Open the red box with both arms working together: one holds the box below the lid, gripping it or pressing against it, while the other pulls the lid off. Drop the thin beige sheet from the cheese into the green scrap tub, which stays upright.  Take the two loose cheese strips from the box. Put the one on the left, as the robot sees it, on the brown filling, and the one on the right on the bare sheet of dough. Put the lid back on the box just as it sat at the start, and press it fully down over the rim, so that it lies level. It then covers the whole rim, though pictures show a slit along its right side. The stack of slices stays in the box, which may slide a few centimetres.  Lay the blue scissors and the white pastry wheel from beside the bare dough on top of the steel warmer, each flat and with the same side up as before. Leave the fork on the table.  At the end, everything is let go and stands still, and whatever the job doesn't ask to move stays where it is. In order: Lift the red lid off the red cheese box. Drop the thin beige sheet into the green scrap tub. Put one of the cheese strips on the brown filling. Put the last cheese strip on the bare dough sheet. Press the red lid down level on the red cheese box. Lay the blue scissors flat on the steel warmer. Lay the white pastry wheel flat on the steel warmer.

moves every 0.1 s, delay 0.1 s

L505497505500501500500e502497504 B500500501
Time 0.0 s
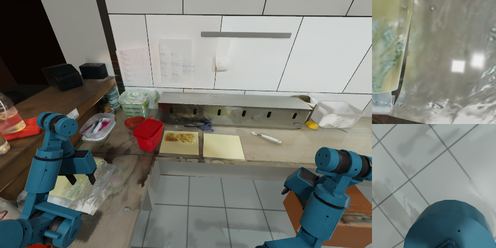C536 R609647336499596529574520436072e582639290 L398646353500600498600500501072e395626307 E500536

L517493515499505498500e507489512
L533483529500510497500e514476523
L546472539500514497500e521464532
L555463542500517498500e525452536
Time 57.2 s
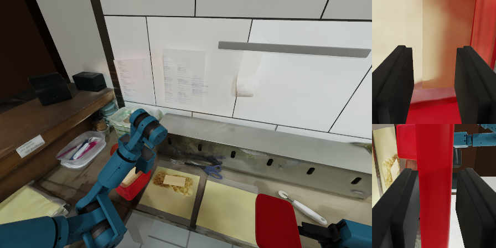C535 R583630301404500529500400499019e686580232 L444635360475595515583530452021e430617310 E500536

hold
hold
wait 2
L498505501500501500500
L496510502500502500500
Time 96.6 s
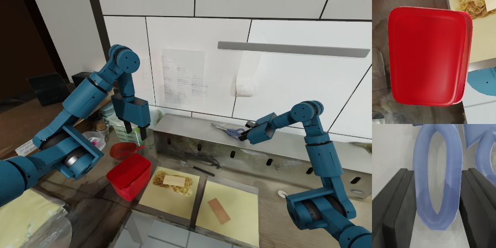C535 R564622397453576545560491579023e606616310 L448602377499600501585501448072e409572333 E500536

R500501499500500500509e492502500
Re492501500
hold
hold
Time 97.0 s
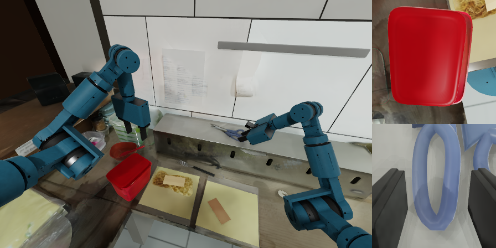C535 R564623397453576545560491579032e604617310 L448602377499600501585501448072e408572333 E500536

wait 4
R501495499
R503491498
R503489499
R503489499e486496505
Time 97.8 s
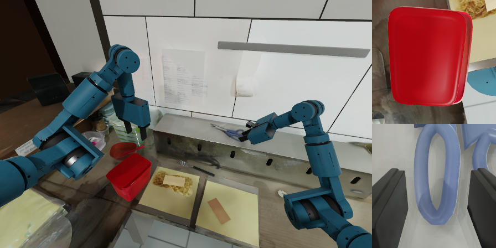C535 R565621397453577544560491579032e604616311 L448602377499600501585501448072e409572333 E500536

R503489499e482496505
R499488498
R501488498
R502488499
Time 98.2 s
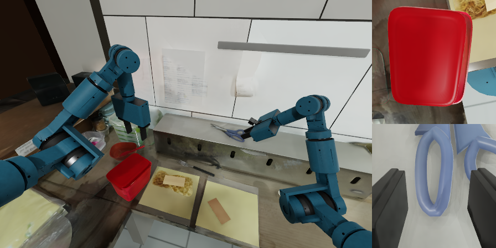C535 R566616396453577544560491579032e600614313 L448602377499600501585501448072e409572333 E500536

R503489499500500500514e491494505
R503489499500500500514e488494505
R499493499500500501505
R499498500
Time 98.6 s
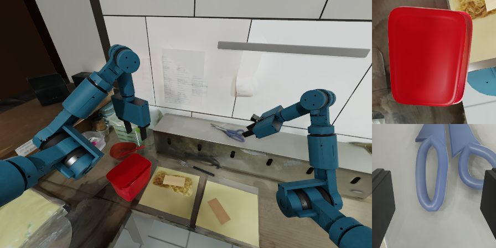C535 R567612395453576544560491579045e598612315 L448602377499600501585501448072e409572333 E500536

hold
hold
R492504494500499499500e493505497
R473513477501496497500e476517488
R455520458502493497500e459529476
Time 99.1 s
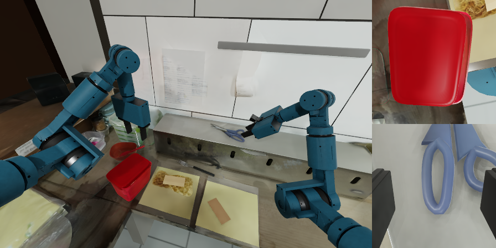C535 R564613393453577544559490580045e594614313 L448602377499600501585501448072e408572333 E500536

R448520448502492499500e451532468
R454516450502494501500e455527468
R470509465501496501500e470517476
R488503486e488506491
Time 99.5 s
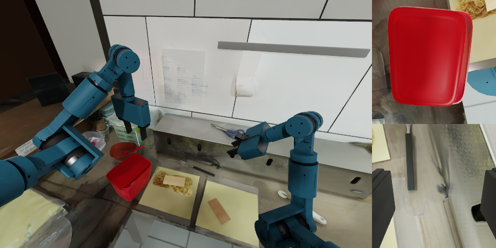C535 R545620373451576542551487585045e577625303 L448602377499600501585501448072e408572333 E500536

R497500498
hold
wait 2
R497509502e498506493
R490534508501499501500e493516480
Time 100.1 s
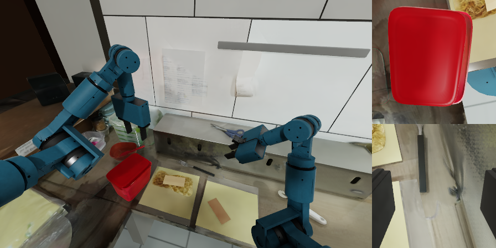C535 R543621371450576541550487585045e574627299 L448602377499600501585501448072e408572333 E500536

R483562511501497501500e488526465
R481579507500497500500e486528458
R484576501500497499500e487524460
R490553495e491514473
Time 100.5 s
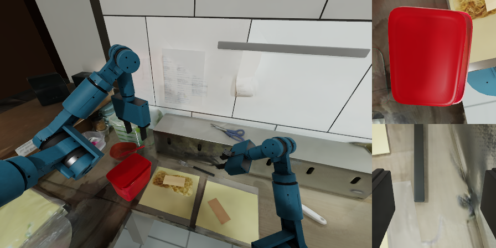C535 R536647376449575542547484587045e570636287 L448602377499600501585501448072e408572333 E500536

R496522496e496505489
R499504499
hold
hold
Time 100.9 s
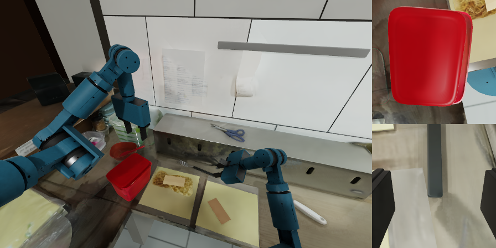C535 R535657375448575541546484587045e568639281 L448602377499600501585501448072e408572333 E500536

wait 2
R498504502500500499494
R496508504499500500494
R495509504499499500491e518503503
R496509505500499500493e523504503
R498510505500500500491
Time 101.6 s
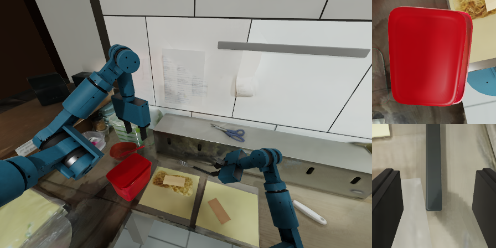C535 R532659377448575540545484588036e571640282 L448602377499600501585501448072e408572333 E500536

R497509504499501500493
R496508503499500500493e518501503
R496508503499500500495e524502504
R500510503
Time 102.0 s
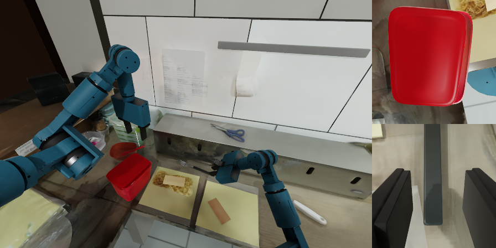C535 R531663379448576540546485588026e576640283 L448602377499600501585501448072e409572333 E500536

R498508502
R497506501e514501501
R498503501e519501503
R502502500500499499475
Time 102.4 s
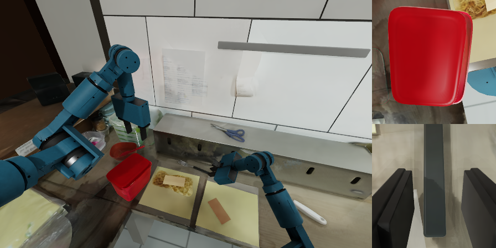C535 R529666380448576539546486588025e581641283 L448602377499600501585501448072e409572333 E500536

R501501500500500500475
R500500501500500500488
R500500500500500500495
R500500500500500500495
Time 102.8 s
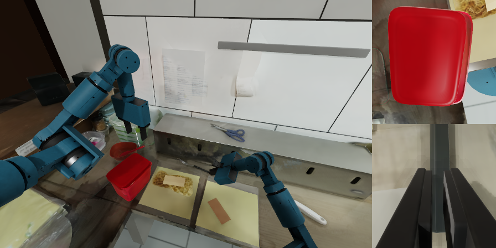C535 R529666380448576539546486588005e583641284 L448602377499600501585501448072e409572333 E500536

R500500500500500500495
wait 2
R495500501
R491500502
R494500502
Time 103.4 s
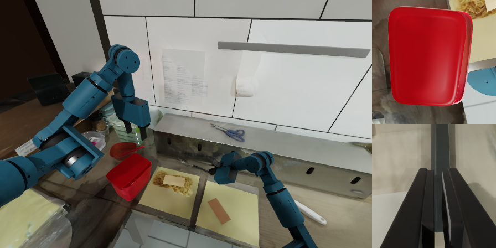C535 R528665381448576540546485588003e583640284 L448602377499600501585501448072e409572333 E500536

R495501502500499500498e512498505
R493501502e514497506
R496501502
R494499502
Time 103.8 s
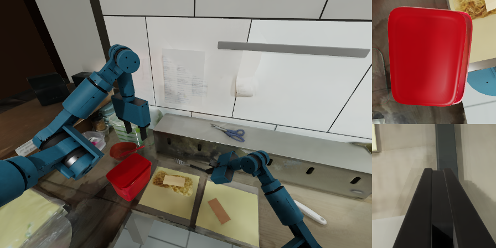C535 R525666381448576539545485588000e585639286 L448602377499600501585501448072e409572333 E500536

R494499502
R495500501
R495500501e506497504
R495500502e508497505
